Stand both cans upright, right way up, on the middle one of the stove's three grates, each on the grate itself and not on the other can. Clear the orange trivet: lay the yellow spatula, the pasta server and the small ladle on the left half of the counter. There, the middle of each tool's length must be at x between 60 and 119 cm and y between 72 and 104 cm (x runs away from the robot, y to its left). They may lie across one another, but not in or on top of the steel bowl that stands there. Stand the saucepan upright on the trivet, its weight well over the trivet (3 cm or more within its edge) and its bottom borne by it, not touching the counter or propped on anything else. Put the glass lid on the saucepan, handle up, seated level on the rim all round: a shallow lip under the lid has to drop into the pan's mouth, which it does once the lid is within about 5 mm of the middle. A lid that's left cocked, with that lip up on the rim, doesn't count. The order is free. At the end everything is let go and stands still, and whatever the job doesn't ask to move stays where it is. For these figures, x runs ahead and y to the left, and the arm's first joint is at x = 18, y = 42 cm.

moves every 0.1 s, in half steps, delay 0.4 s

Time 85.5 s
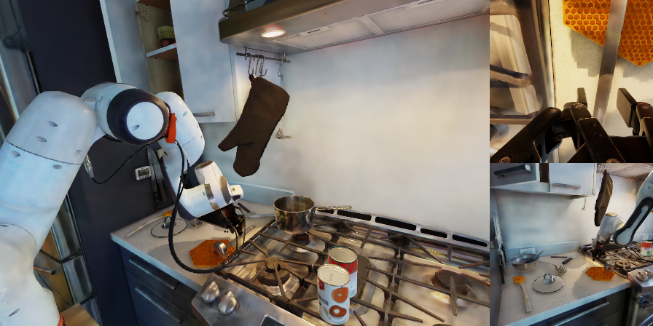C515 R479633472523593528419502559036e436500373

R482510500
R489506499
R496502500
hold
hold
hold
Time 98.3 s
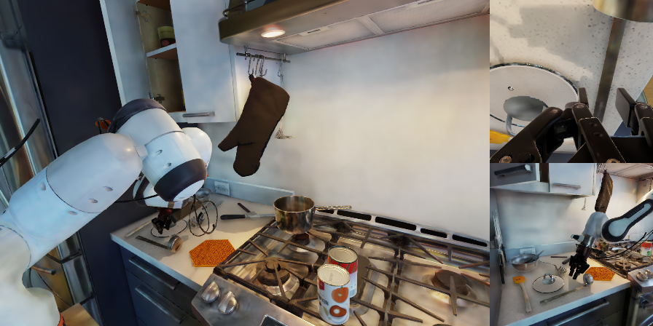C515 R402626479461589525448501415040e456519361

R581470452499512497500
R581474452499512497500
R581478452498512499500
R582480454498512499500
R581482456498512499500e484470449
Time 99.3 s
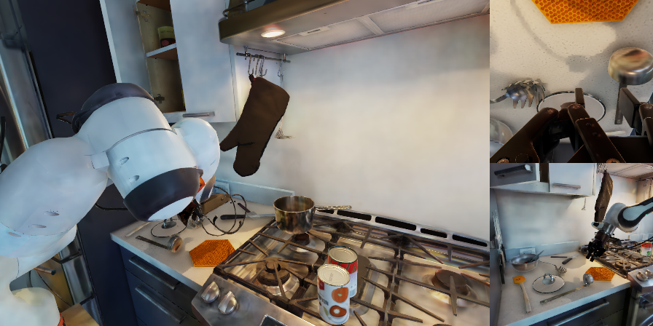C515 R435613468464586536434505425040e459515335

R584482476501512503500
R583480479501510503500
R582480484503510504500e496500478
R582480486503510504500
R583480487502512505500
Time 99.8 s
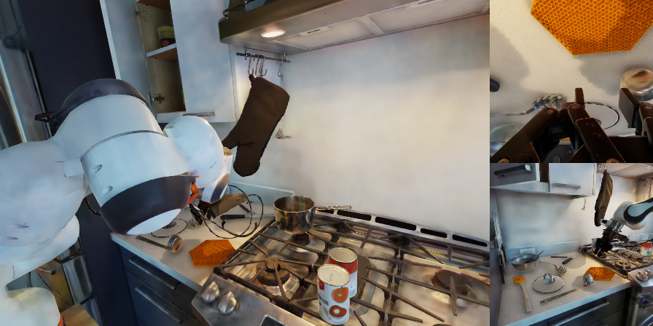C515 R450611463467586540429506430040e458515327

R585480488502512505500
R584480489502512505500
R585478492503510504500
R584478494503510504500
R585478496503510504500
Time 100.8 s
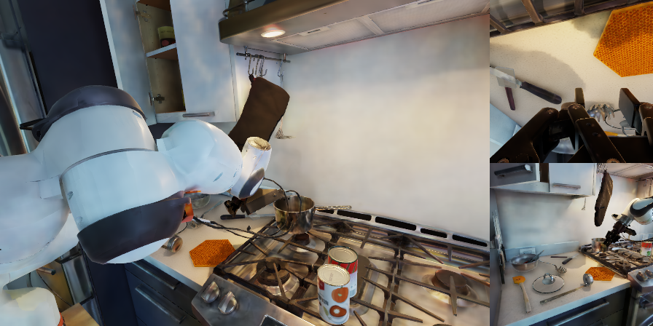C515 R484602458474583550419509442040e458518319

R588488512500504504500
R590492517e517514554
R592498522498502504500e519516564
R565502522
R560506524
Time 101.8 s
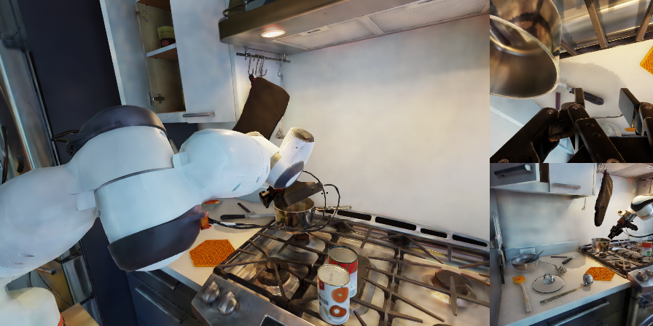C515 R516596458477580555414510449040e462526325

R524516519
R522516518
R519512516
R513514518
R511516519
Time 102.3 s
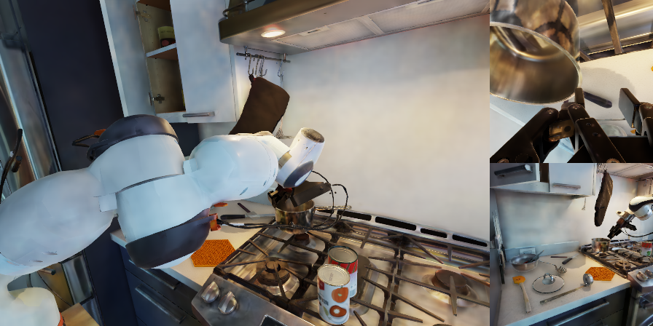C515 R522597459476580555414509449040e464529330

R511518519
R507516517
R504512513
R502508510
R501506507
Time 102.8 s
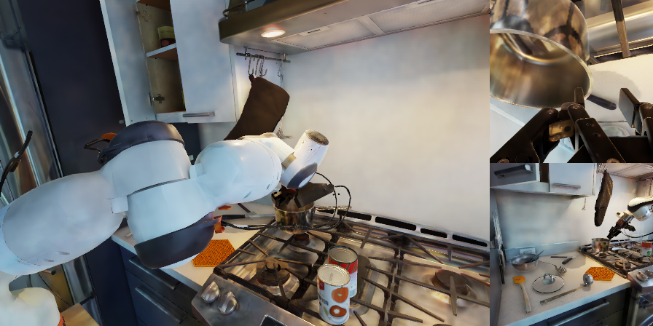C515 R525599461476580555414509449040e465531333

R502504505
R502504505
R501504507
R500502504
hold
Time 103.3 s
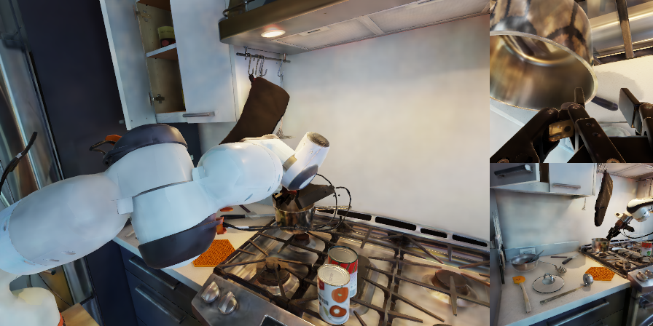C515 R526600462476580555414509449040e466532334

R501498494
R502496492
R500496491
R498498495
R497500496
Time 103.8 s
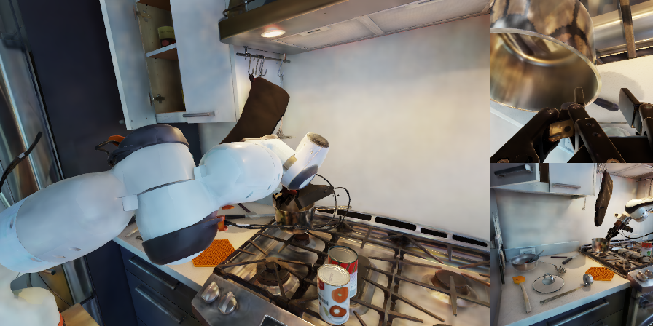C515 R526601464475580554414508449040e466532337

R496502498
R496504500
R496502500
R496502500
hold
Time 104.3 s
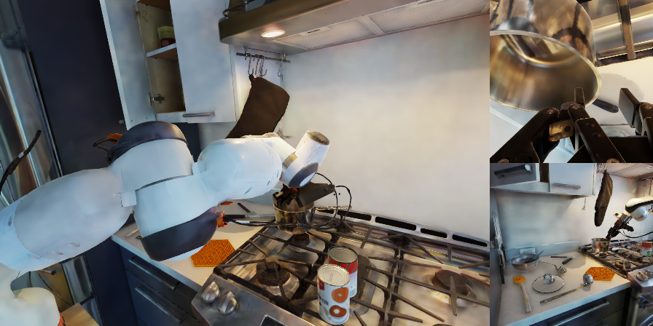C515 R526600463476581553414508449040e465531337

hold
hold
hold
hold
R495508511
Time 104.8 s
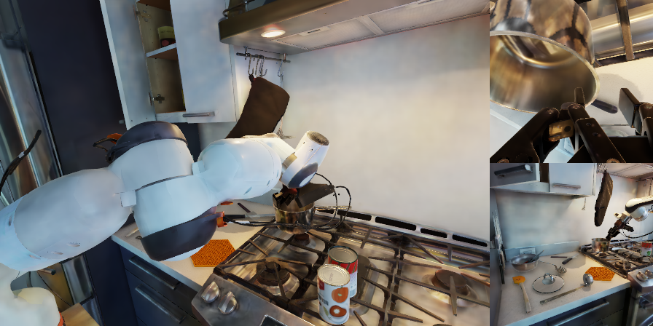C515 R526601463475581553415508448040e465531337

R488518523
R485530533
R487538538
R492538541
R496536538
R500532536504504500500
R503528533504504500500
R504526531504504500500
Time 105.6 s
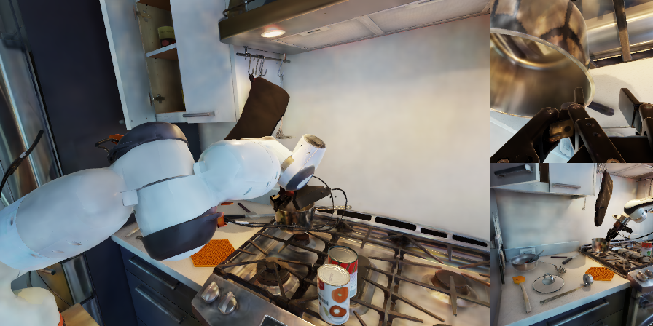C515 R523605465474582552415507447040e466532338

R507522530504504500500
R507522530505506498500
R509522531504506497500
R507522530504504497500
R506518528
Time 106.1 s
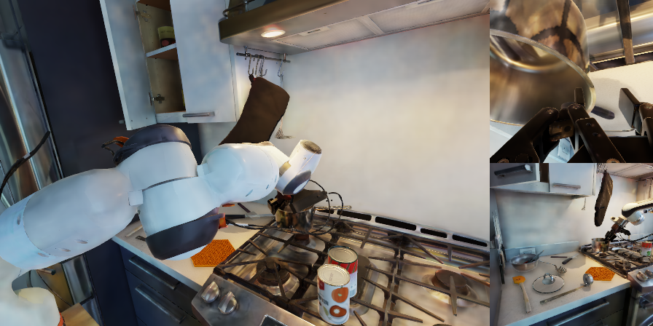C515 R521609467474582552416507447040e466533340

R508514524
R511512522
R512512520503504499500
R511512519
R508508515
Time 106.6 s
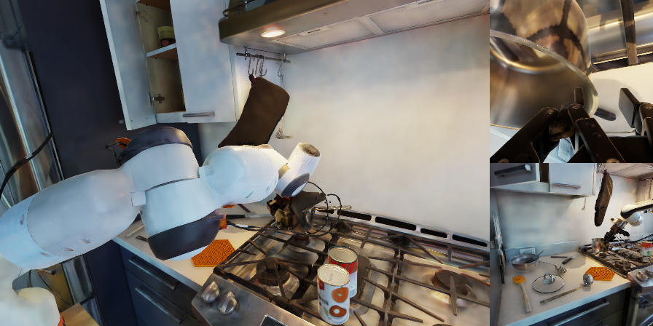C515 R520610469474581552416507447040e466534341

R505504512
R504498506
R502494501
R501492498
R497494496
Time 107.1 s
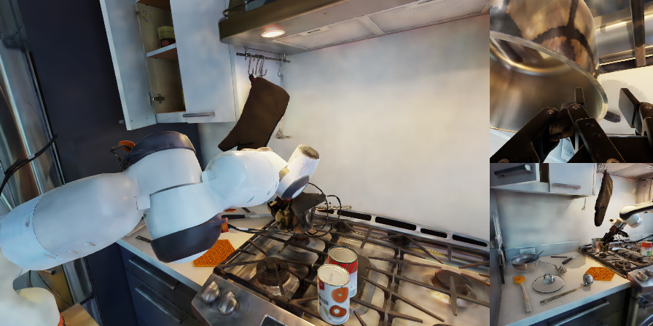C515 R521612471475581553415508448040e466536342

R495496497
R496498495
R496500495
R496500495
R496500495
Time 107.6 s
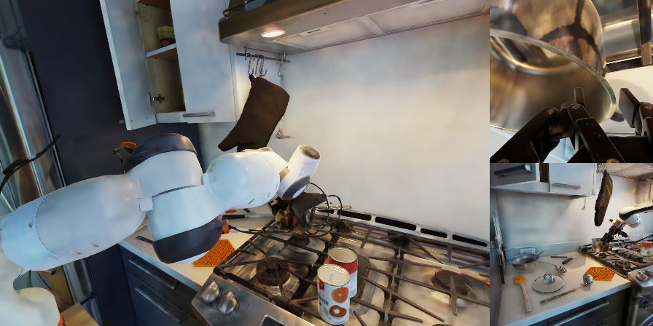C515 R522612472476581554414508449040e467537343

R496500495
R496500495
R496500495
R496500495
R496500495
R497500496
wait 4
R500500500500500500460
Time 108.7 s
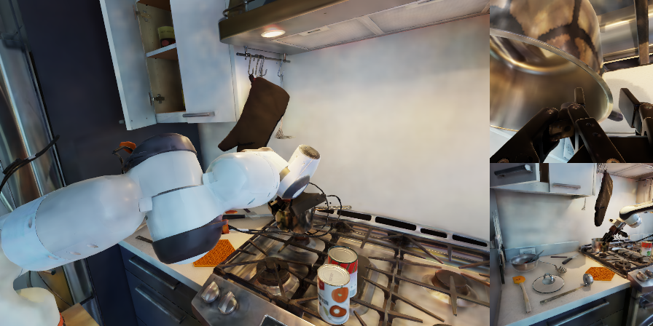C515 R522612472475581553415508448040e467537343

R500500500500500500460
R500500500500500500464
R500500500500500500474
R500500500500500500484
R500500500501502498493
R500500500501502498493
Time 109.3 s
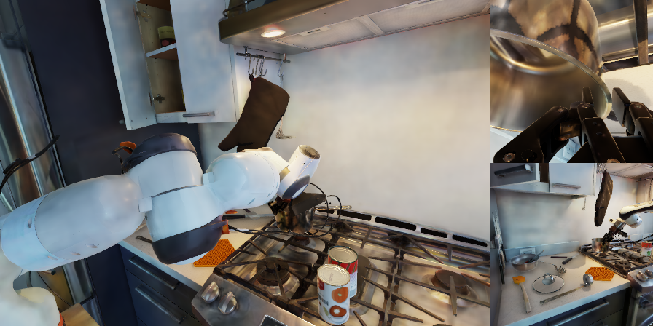C515 R521612472475581553415508448016e467537342

R500500500501502498493
hold
hold
hold
hold
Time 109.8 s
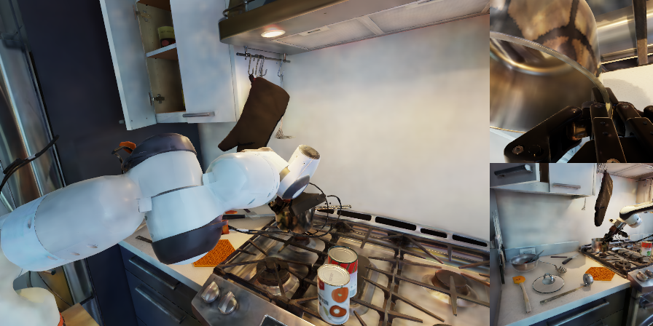C515 R521612471475581553415508448006e467537342

hold
hold
hold
hold
R507484513505498494493
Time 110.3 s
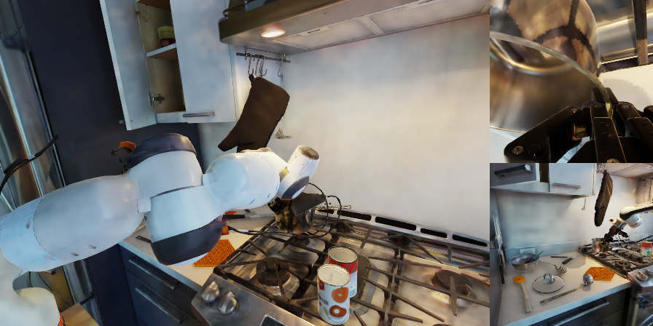C515 R521612471476581554414508449006e467537342

R515468523511500488493
R518442530517500484493
R519418532518498482493
R496404516514496485493
R476394503511496488493
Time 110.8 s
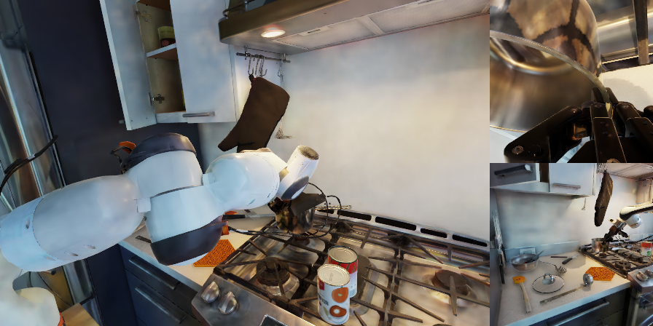C515 R521612472477580555414509449007e467536341

R450404488507494490493
R433416477506496492493
R420436472505496494493
R414448470505496496493
R412458470503496495493e470438444
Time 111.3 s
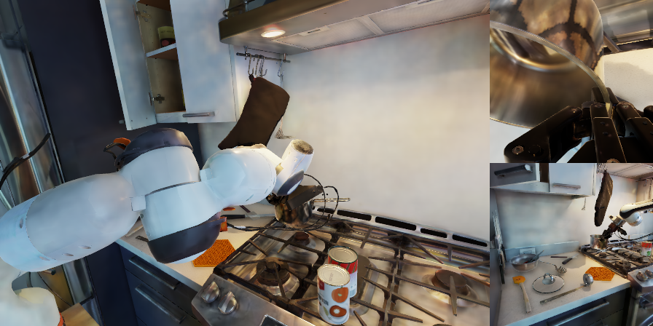C515 R519602475481578560415518450006e466533338

R413462476504496493493e469440450
R413462480505496491493
R414460483506496492493
R416456488506496492493
R417454491506496492493
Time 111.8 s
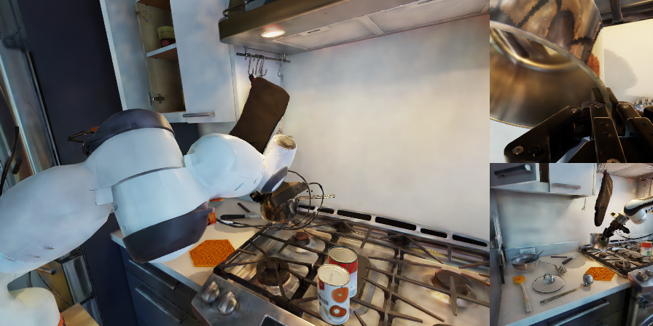C515 R502599469478577559417517447006e463525328

R420450497506496492493
R421448500507496490493
R423448505507496490493
R424448508507496490493
R425450511508496488493e465448493
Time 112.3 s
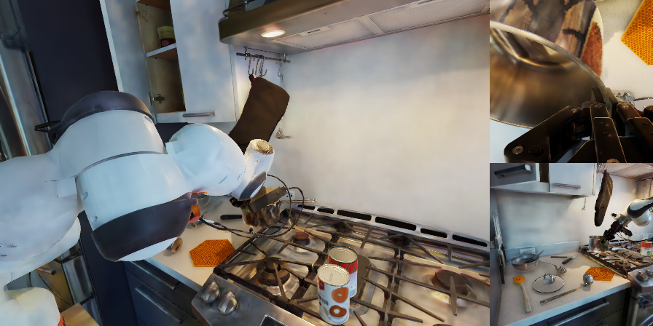C515 R483600465475577559419516444006e459519321

R425450511508496488493e465448498
R427452512508496488493
R427456512508496488493
R428460513508498488493
R429464511508498488493
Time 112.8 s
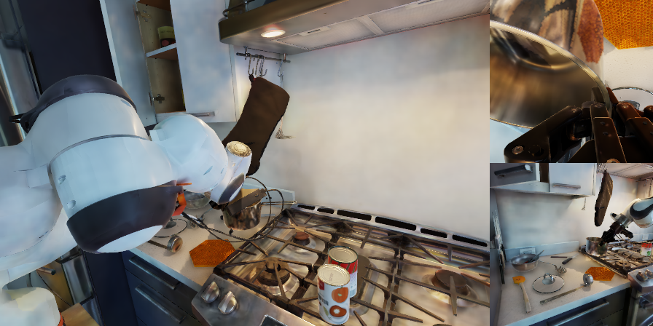C515 R464600464473577558421516441006e455513319

R435474505508498488493
R439482500510498489493
R456496489510498489493
R472508481511498488493
R495518475511500488493
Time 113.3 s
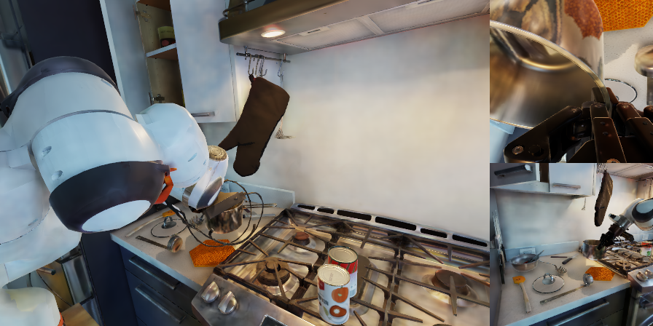C515 R448602462471577557422516439006e452508319

R511522474511500488493
R521518486513500489493
R528512499514498487493
R528502515514496487493
R526496529514496487493
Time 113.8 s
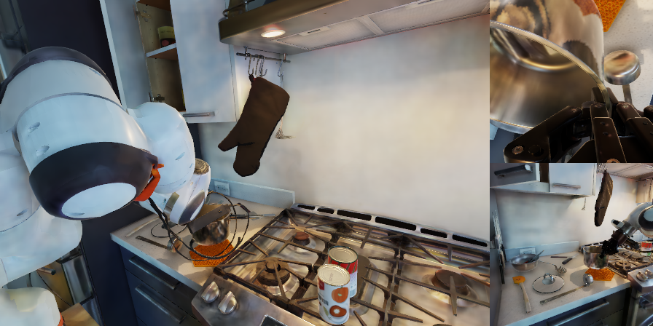C515 R435611452471578555422515439006e449505319

R520490531510494489493
R515488528506494492493
R514486521501494494493
R516486517500494496493
R513490514497494496493
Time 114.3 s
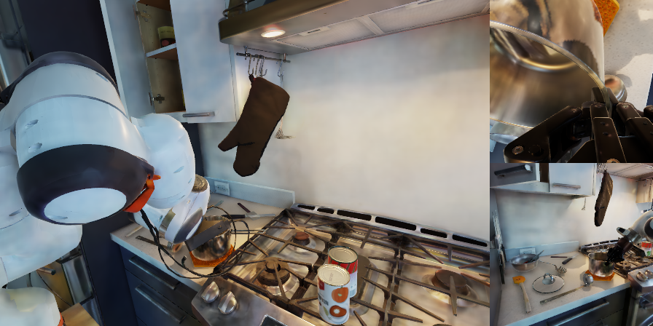C515 R436619447471578556421514440006e450506319

R513494509496494498493
R513494509496494498493
R512496506494494499493
R512498504493494501493
R511500501492496503493
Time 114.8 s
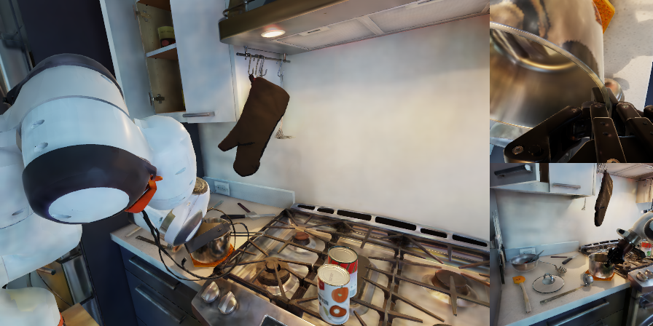C515 R435621446471578555421513440007e450506319

R513500502492496503493
R514498503494498504493
R514498503495498502493
R514498503
R514498503
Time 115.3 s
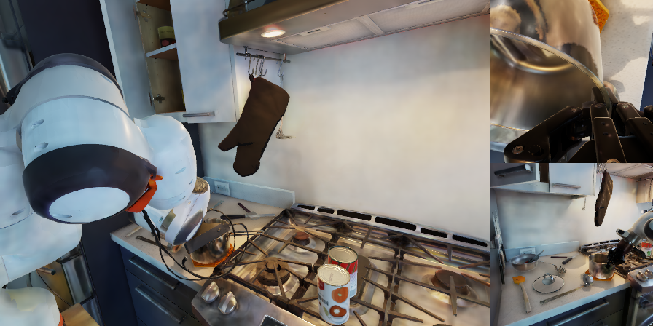C515 R435621445470580552422511439006e450506319

R514498503
R514498503
R514498503
R514498503
R514498503495498502533
R514498503495498502533
R515496506496496500531
R516490513500496500521
R510488516503496499512
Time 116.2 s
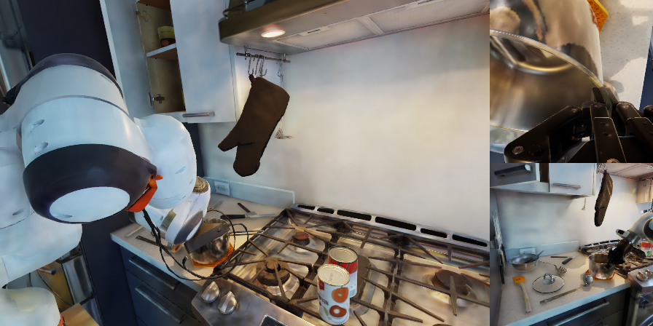C515 R435622445469580552422510439009e450506319

R503488515
R496492512
R495496506
R494498504
hold
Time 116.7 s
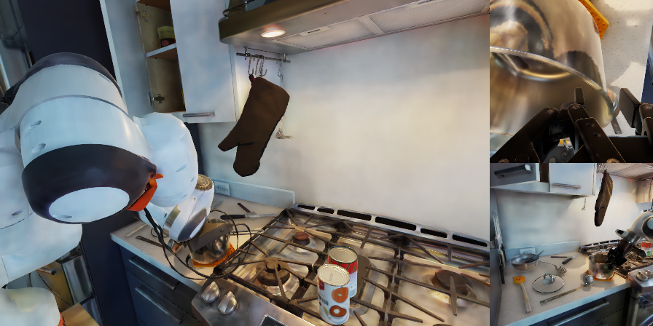C515 R437622444469581549422508438040e450506319

hold
hold
hold
R504502497
R504502497
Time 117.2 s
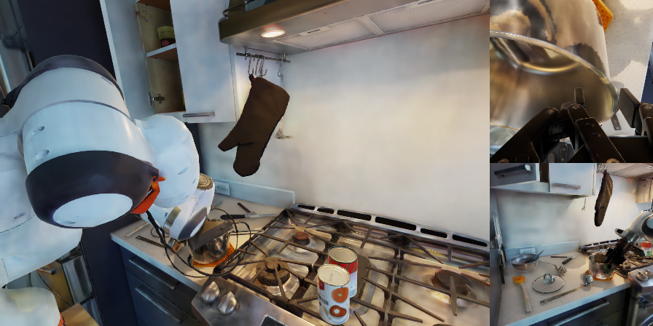C515 R436621446468580550423508437040e451507319

R504502497
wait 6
R505486489
R513472480
R515446474498502499500
R515426472
R492420494491508495500
R473424518484512492500
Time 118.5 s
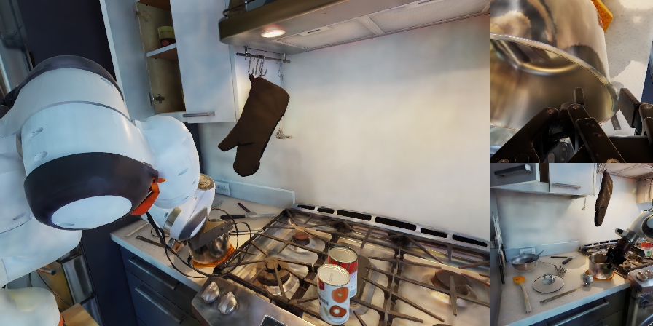C515 R437620445468581550423508437040e450506317

R452446545474518489500
R445472559465524484500
R447498567458530481500
R455514574456534477500
R466520579456536475500
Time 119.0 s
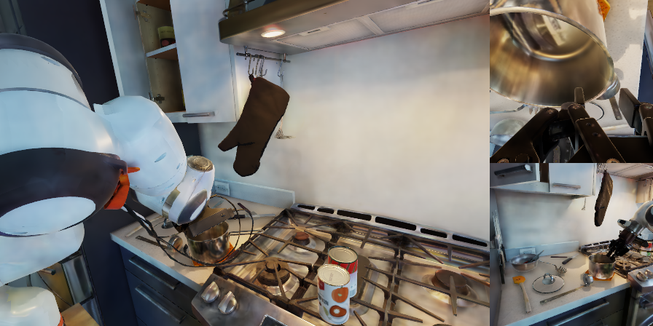C515 R437606445470582548421507440040e443500314

R471520582457538474500
R479518584459538475500
R483514586461538475500
R482506587472538479500
R478498590483538485500
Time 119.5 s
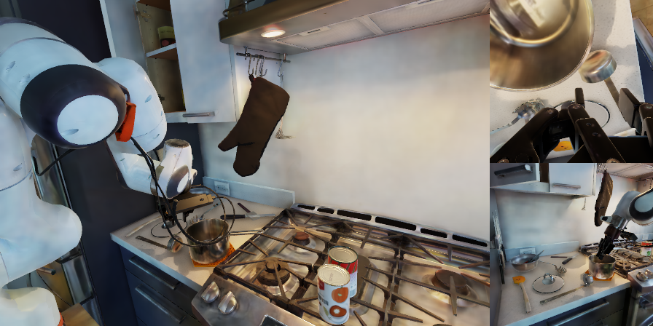C515 R425607456479592533413498450040e433488334

R473498587492538489500
R471504582495538493500
R468510580496536494500
R461514581497536496500
R454518584498536499500
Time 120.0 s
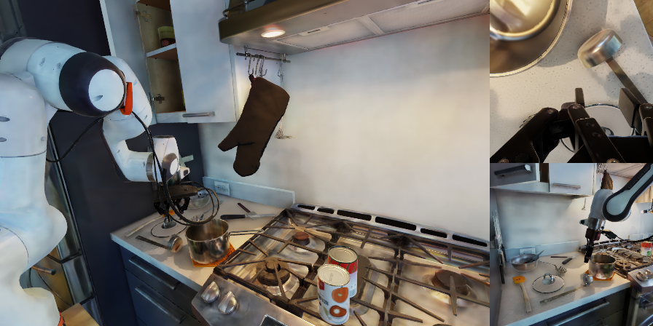C515 R416610470491598518405497468040e420484360

R452522585497536501500
R453524588497534501500
R453526588497534501500
R452530590498528499500e494554582
R453534588498524499500e491556583
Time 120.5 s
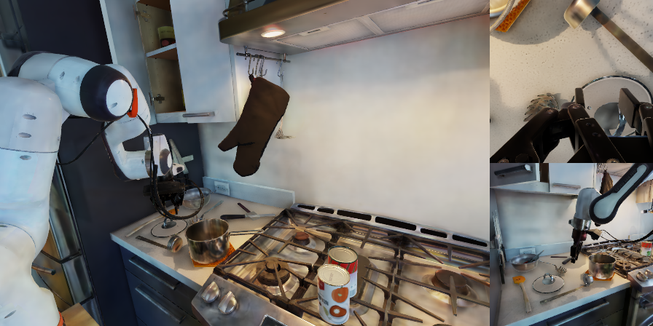C515 R408611485498598518401500490040e416488373

R468532567498518499500
R471534561498514499500
R478534556498510499500
R482534553499508497500
R485530542499508497500
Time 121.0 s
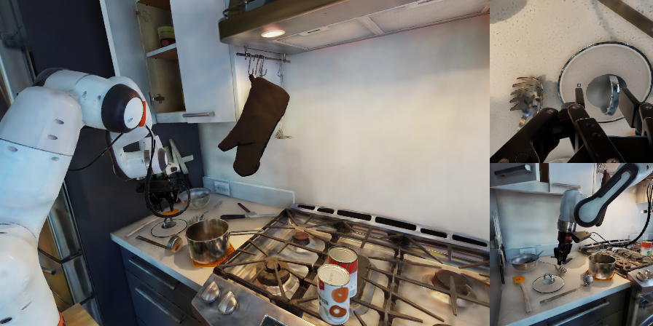C515 R398613499500599517400499504040e415494384

R486532536499508497500
R489530530499506497500
R490530529499506497500
R491528527
R493528523499506497500
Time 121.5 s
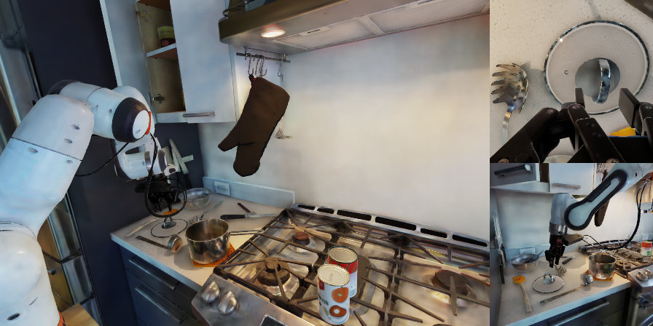C515 R395616506500599517400499506040e415499390

R494528521499506497500
R494530520499504497500
R494530520500504496500
R494526515500504496500
R496522512500506496500
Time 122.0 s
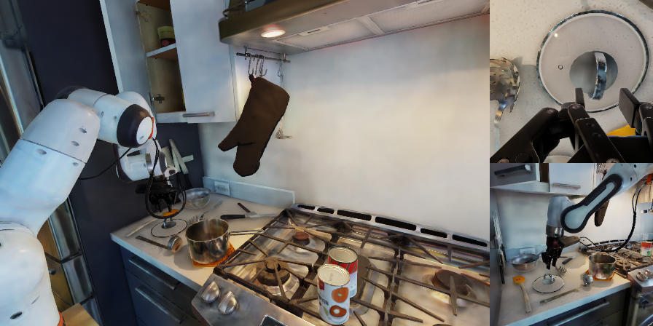C515 R393619509499599517400498507040e414503394

R497518510499506497500
R498516508499506497500
R499514506500506496500
R499516506500504496500
R497514505
